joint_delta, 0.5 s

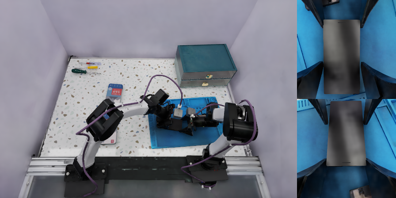R joints -14 94 27 -24 -67 -90, 218 -211 22, 22 89 -39, 97 -24 -1, 69. L joints -53 124 85 -18 33 41, 237 -136 36, -17 -69 -70, -97 25 0, 68. Camera -158 30 957, 51 -6 -86, -8 -100 2

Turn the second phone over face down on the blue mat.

R500500500500499499497 L501520479482481498488
